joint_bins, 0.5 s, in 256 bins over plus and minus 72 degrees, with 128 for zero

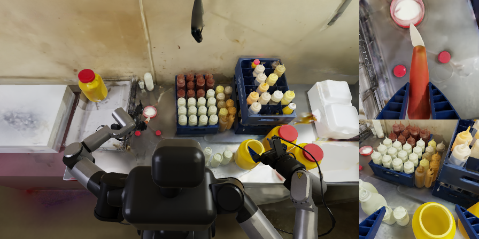R joints 62 -49 -71 -129 56 -57 43, 243 -421 401, 76 29 -59, 38 -92 3, 102. L joints -46 61 -44 -104 -122 -71 -125, 453 212 178, 35 -13 -93, -24 -97 4, 27. Camera -106 -34 1343, 46 0 -89, 0 -100 0

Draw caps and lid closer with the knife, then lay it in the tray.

128 128 128 128 128 128 128 255 145 141 129 94 118 128 108 0
